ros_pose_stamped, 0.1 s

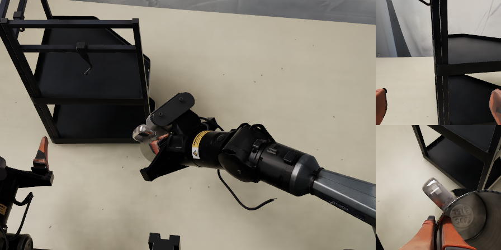R 192 43 215, 37 64 -67, 77 -62 -16, 6. L 181 306 203, 99 3 -11, 2 -100 -7, 99. Camera -214 -48 944, 53 5 -85, 9 -100 0
right_pose: {position: {x: 0.1920, y: 0.0432, z: 0.2145}, orientation: {x: -0.838, y: -0.367, z: -0.326, w: 0.238}}
right_gripper: {position: 0.0055}
left_pose: {position: {x: 0.1814, y: 0.3056, z: 0.2030}, orientation: {x: -0.745, y: 0.013, z: -0.666, w: 0.032}}
left_gripper: {position: 0.0988}

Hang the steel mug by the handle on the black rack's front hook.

right_pose: {position: {x: 0.1892, y: 0.0777, z: 0.2452}, orientation: {x: -0.815, y: -0.250, z: -0.363, w: 0.376}}
right_gripper: {position: 0.0000}
